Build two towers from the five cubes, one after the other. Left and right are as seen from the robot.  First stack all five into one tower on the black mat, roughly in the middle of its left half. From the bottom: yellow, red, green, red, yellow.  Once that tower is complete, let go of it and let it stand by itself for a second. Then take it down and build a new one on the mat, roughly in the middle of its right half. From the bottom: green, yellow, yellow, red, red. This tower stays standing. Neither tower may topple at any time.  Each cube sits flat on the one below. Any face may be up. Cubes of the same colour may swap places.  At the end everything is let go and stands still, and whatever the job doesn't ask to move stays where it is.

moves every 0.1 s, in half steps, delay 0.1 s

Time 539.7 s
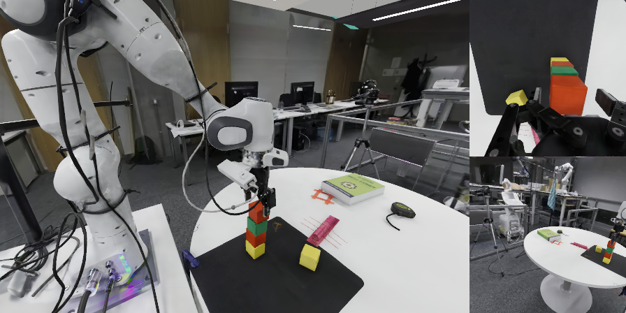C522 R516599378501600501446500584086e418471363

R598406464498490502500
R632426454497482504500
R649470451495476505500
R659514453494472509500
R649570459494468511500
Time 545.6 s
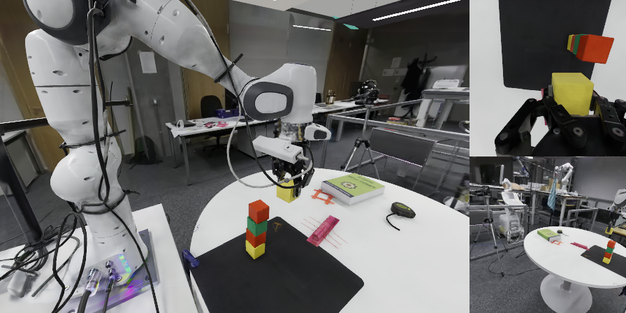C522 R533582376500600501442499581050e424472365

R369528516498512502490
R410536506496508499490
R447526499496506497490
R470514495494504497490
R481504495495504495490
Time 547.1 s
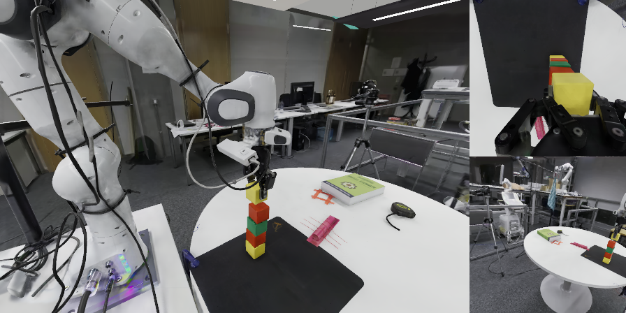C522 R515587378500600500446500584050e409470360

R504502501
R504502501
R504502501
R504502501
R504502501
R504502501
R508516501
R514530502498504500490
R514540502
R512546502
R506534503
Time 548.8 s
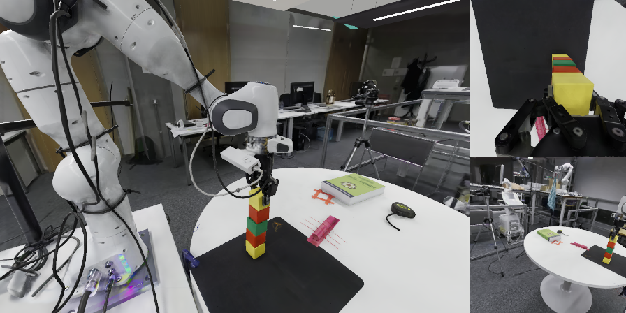C522 R518593378500600499447501585051e414470362

R498504502502502500536
R498504502502502500536
R497504504502502500529
R497488504502500500520
R497474504502500500511
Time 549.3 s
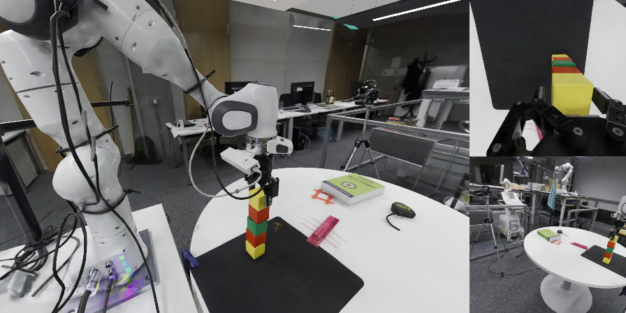C522 R517593378500600499448501585084e414470362

R498444502
R498414502
R494392501
R490378500
R488394498
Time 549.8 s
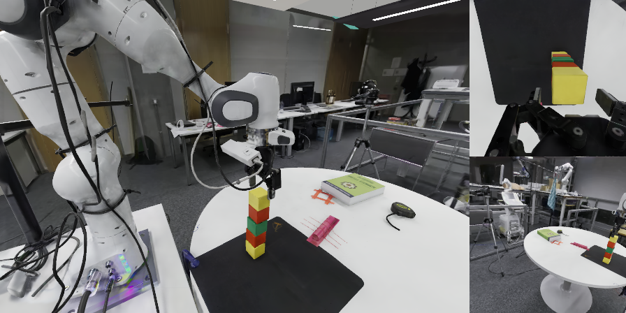C522 R519583378501600501448500585086e410470360

R486414498
R486444498
R486466498495500505500
R489480496495500505500
R489484496495498505500
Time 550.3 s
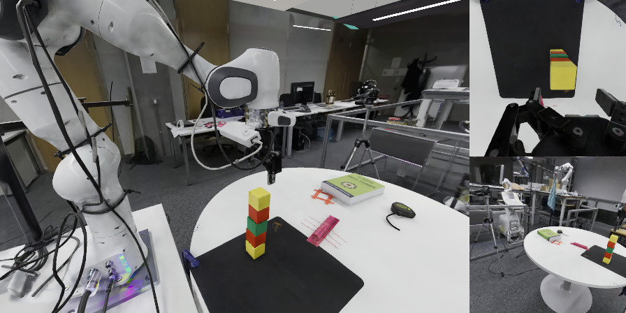C522 R518575379502600502448499586086e405470358

R491484494495498503500
R491484494495498503500
R493484495
R495486493
R497490491
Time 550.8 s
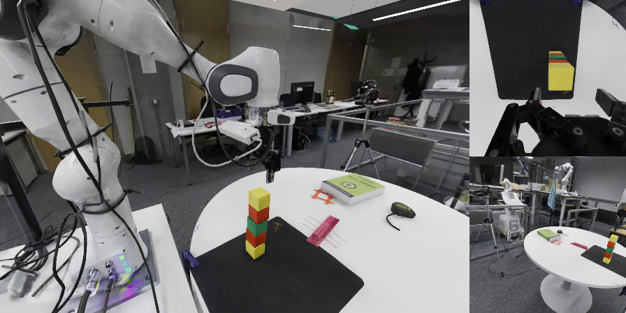C522 R517573379500600501448499585086e404470358

R499496492
R499500494
hold
hold
hold
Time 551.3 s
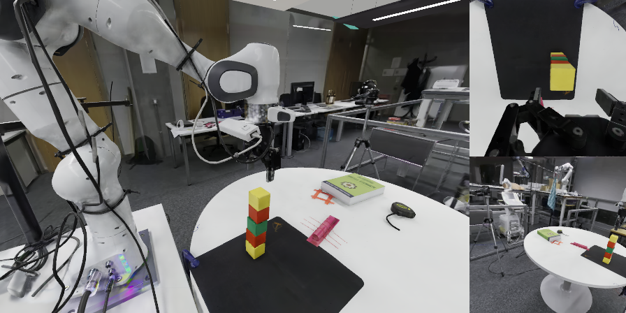C522 R517573378500600500448500585086e404470358

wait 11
R504516501
R506532501
R510564500
R514592500
R514604498
R513604498
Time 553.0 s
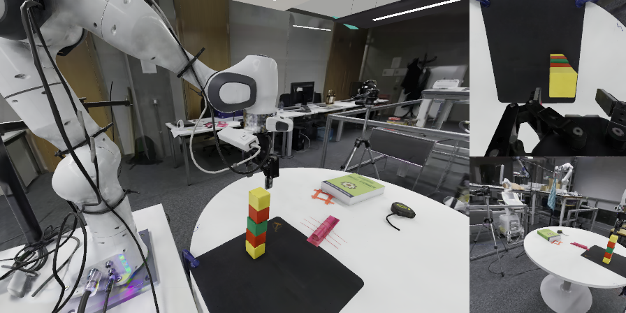C522 R516582378500600499447501585086e407470359

R513578498
R512552500
R514526500504500499460
R514510502504500499460
R512504502505500497460
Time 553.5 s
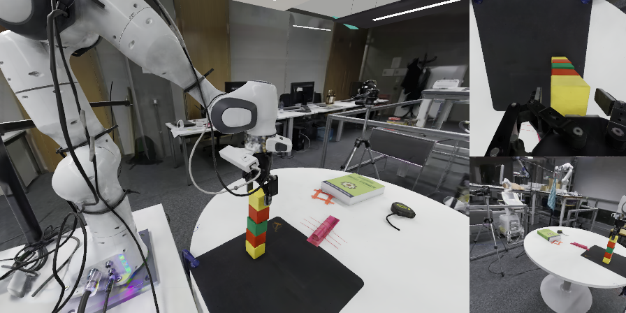C522 R516592377499600497448501585074e413470362

R514502502505500497460
R512502502505500497460
R512502502504500499460
R508488503504498499460
R505472505504498499460
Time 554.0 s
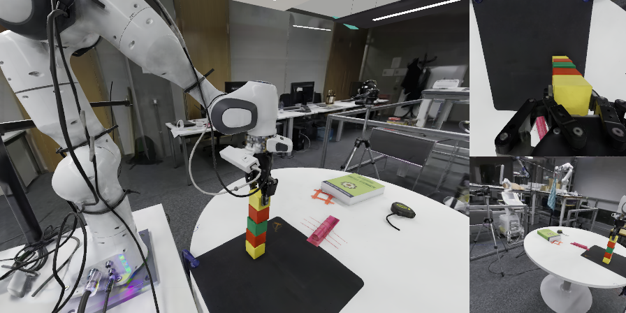C522 R517592377499600498448501585051e413470361

R501460492504498499460
R496450479
R479444437
R462442402
R452460380
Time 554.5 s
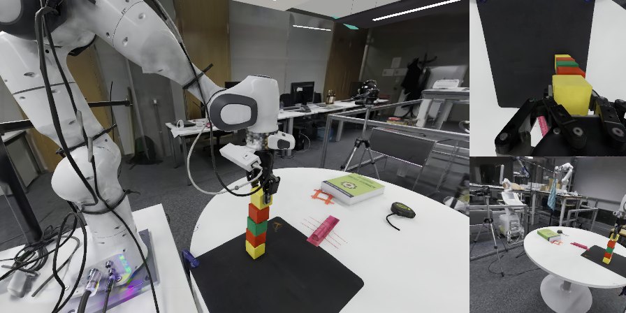C522 R517587371501600500449500586051e410470359

R445482373
R443530388498494502490
R445568407497494504490
R459620432498494502490
R473656448496494499490
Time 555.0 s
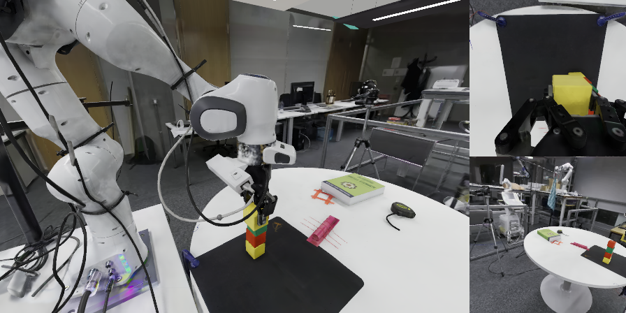C522 R510593351500600502449499586051e408471357

R484686463496494501490
R490700474495494503490
R499690484495496503490
R504674487495496503490
R510632490493496503490
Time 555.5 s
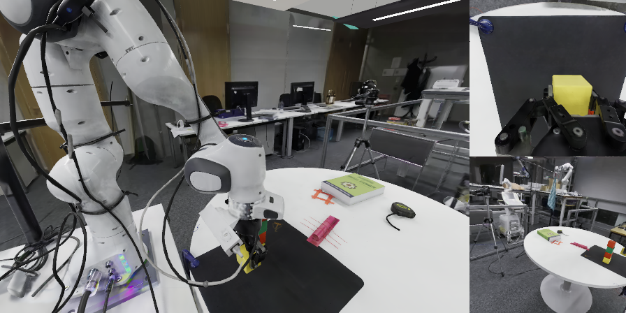C522 R506625346501600502449499586051e428473362

R513596494495494503490
R519552495498494502490
R523522498
R520504500
R518496503
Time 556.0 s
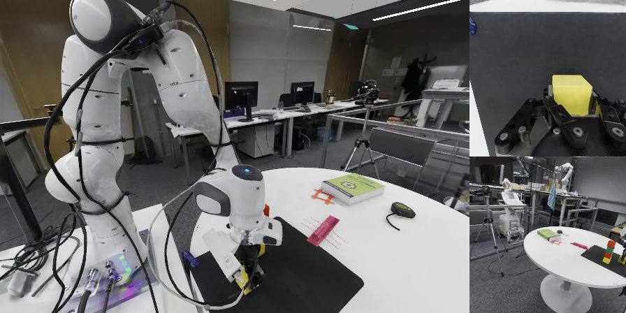C522 R505638345499600499447500585051e445480367

R515494505
R513496506
R511496506
R505498505
hold
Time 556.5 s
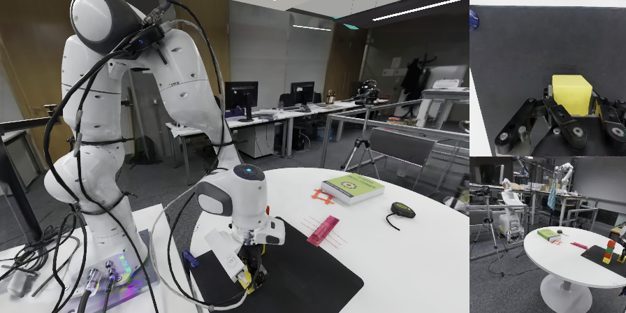C522 R508637345500600500446500584050e445480367

hold
hold
hold
R498510498
R501520496
R501528494
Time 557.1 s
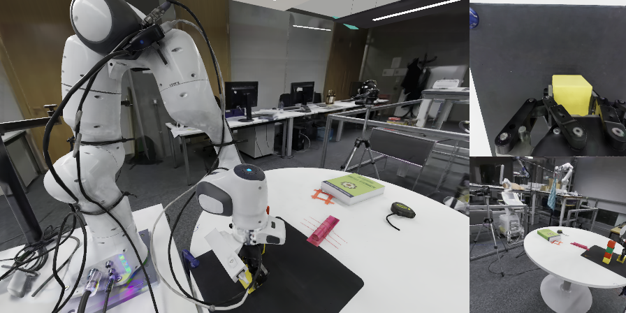C522 R507637345500600500446500584050e446480367

R503534492
R505534493
R505534493
R507524493
R505516493
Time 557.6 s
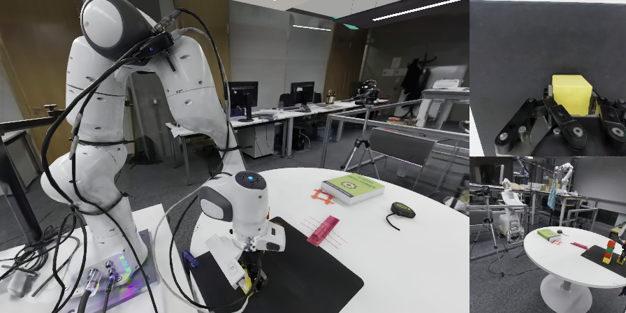C522 R507642345499600502446498584051e449482366

R505510493496500497536
R503508492496500499536
R503508492496500499536
R503508492496500499529
R497490493496500499520
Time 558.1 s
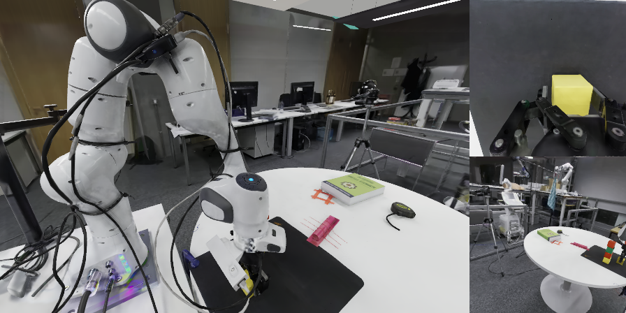C522 R508643345499600501446498584075e450483367

R492470497496500499511
R492430499
R491392505
R486344520
R480310533506504501500
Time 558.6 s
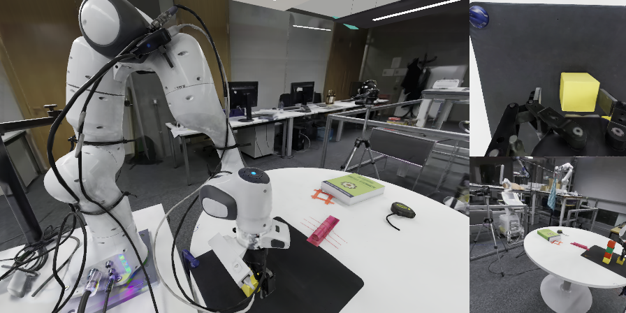C522 R511634342500600496445503583086e442479366

R476290553508506499500
R474286565510506500500
R479298584508506499500
R489316596504506501500
R501356610
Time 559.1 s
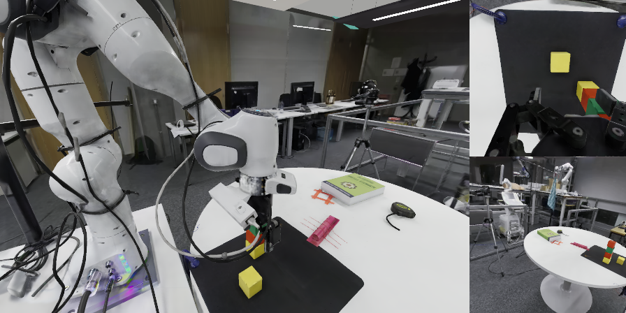C522 R513599352501600501446500584086e415471358

R510394617497504504500
R514448614495504505500
R517486611495506505500
R512514583497506508500
R508526560497506508500
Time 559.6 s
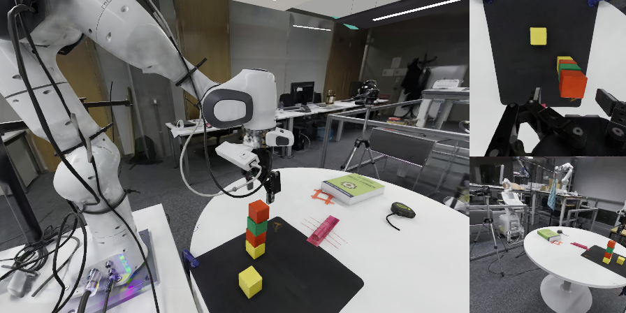C522 R517586374503600501445501584086e407470357

R505524529497506508500
R504514513497506504500
R503506505500506502500
R501500504500506500500
R499498504500506500500
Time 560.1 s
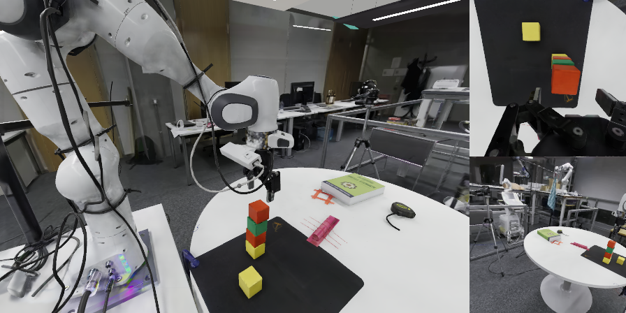C522 R518589377500600500445500584086e412470360

R499498504500506500500
R499498504
hold
hold
hold
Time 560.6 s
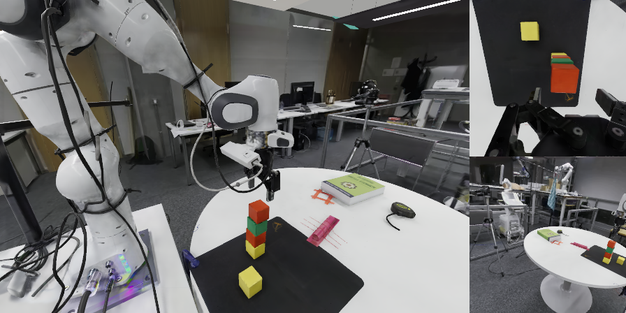C522 R518589378500600500448500585086e412470360

hold
hold
hold
hold
hold
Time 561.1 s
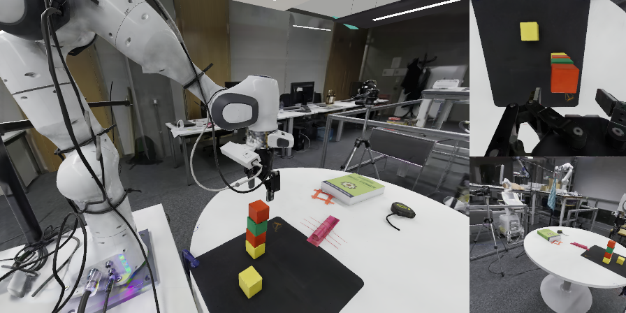C522 R518589378500600500448500585086e413470360

R498512500500502502500
R498526500
R498552500500504502500
R498576500
R498588502
R498590502
R498570502
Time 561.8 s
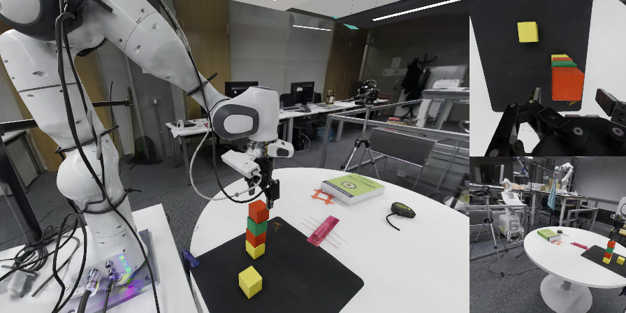C522 R518599378499600499450500586086e417471362

R498550502
R498530502502500498460
R498516502502500498460
R496510501502498498460
R496508501502498498460
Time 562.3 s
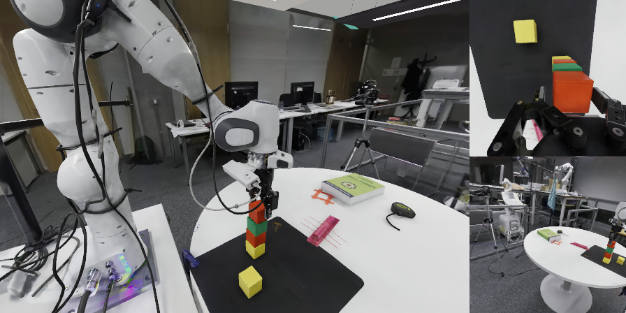C522 R518604378499600498450501587064e422471365

R496508501502498498460
R496506501502498498460
R494492501502498498460
R494478501502498498460
R494466489502498498460
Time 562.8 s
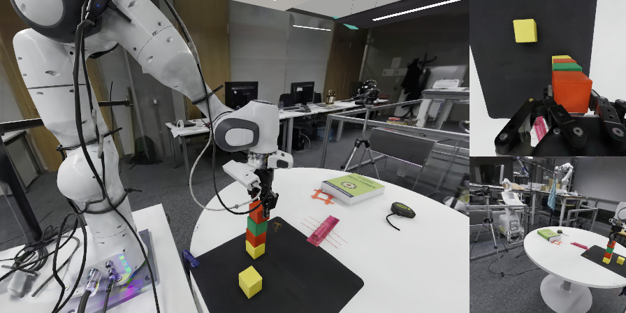C522 R518604378499600499450501587051e422471365

R494458479
R494454440
R495456404
R494476359
R496496329
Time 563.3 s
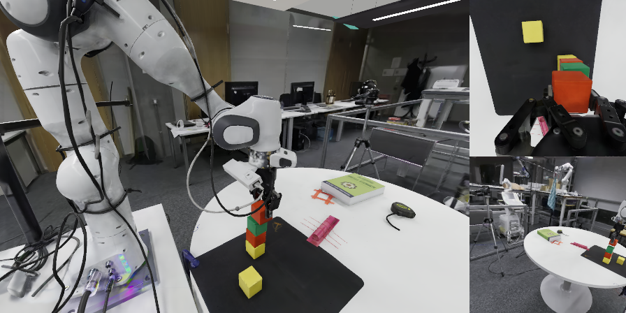C522 R520600368501600501451500587051e420471362

R495528318497494504490
R499554319497492504490
R507584333497492504490
R514606342497492504490
R522624352495492503490
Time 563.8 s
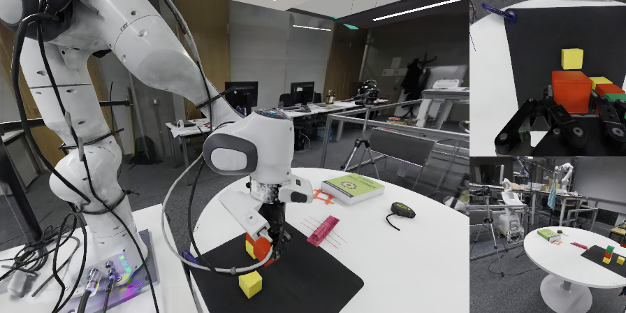C522 R518609336501600502449498586051e428473360

R527636357493492503490
R527636381493494503490
R527632403495494505490
R527606442497494504490
R528580468500494502490
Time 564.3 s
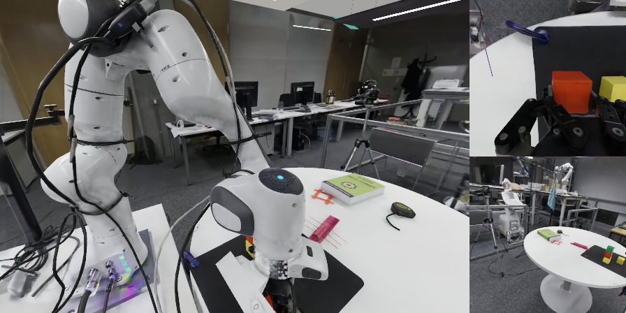C522 R518631315500600499448500585051e449482361

R526546488
R525520498
R522504502
R520498502
R518496503
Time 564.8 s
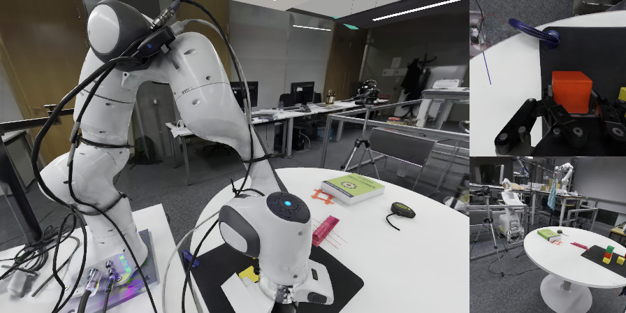C522 R520637313499600498447501585051e457488360

R512498502
R506500503
hold
R497502504
R497502504
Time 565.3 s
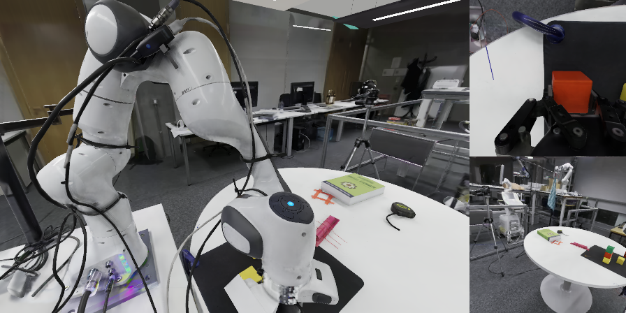C522 R522637313500600499446501584051e457488359

R497502504
hold
hold
hold
hold
hold
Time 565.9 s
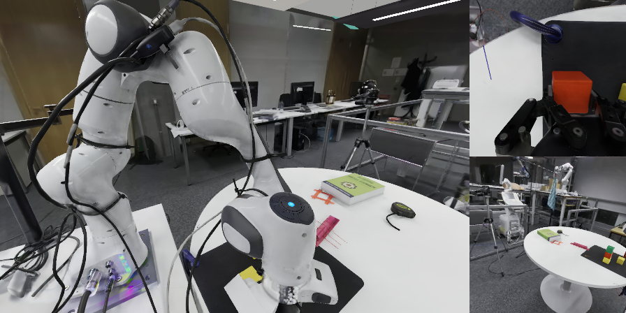C522 R522637313500600500446500584051e458488359

R506508499
R511518498
R513526498
R511532498
R509530495
R507528493
R505518493
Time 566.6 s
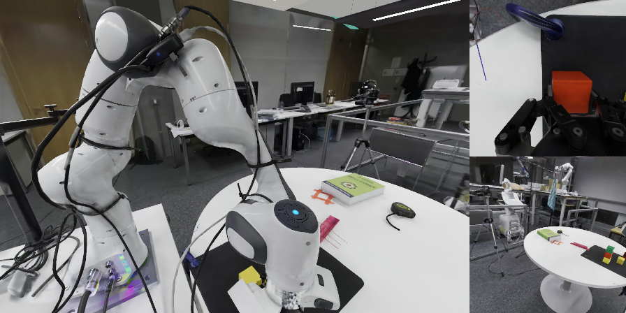C522 R523642314499600501446498584051e460490359

R505510493
R501510494496500499535
R501510494496500499535
R501510494496500499535
R501508494496500499528
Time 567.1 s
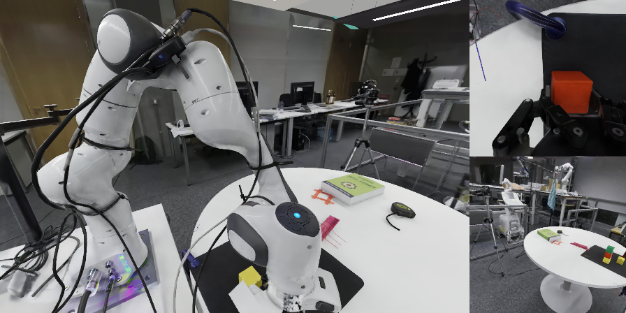C522 R523642313499600501446498584067e461491358

R498486498496500497519
R494464501498500498510
R492422511
R490382521
R482344558
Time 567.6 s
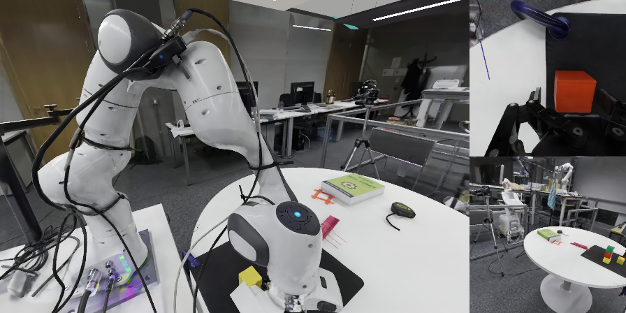C522 R525638312500600499446501584086e457489359

R469320596
R457322639
R446334665506502501500
R439362684506502501500
R434386691
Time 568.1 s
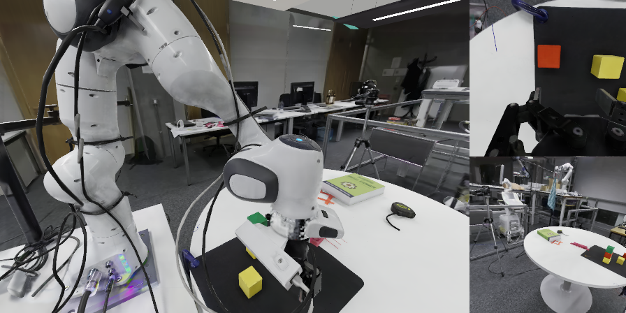C522 R527610332500600499445501583086e437476362

R433420695
R435444696
R440474676
R444496655
R453508607497504504500
